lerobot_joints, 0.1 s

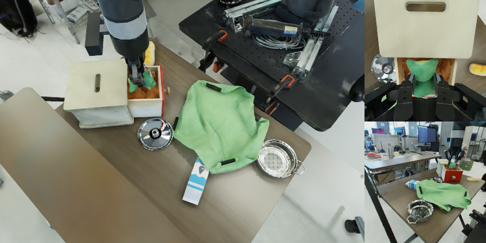R joints -201 -60 95 -125 -90 15, 638 -97 122, 0 0 -100, -59 -81 0, 29. Camera 808 245 598, -31 -33 -89, -74 67 0
{"j1.pos": -200.6, "j2.pos": -60.0, "j3.pos": 95.1, "j4.pos": -124.8, "j5.pos": -90.1, "j6.pos": 15.4, "grip.pos": 34}

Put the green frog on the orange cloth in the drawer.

{"j1.pos": -200.4, "j2.pos": -58.3, "j3.pos": 96.5, "j4.pos": -127.9, "j5.pos": -90.1, "j6.pos": 15.5, "grip.pos": 0}
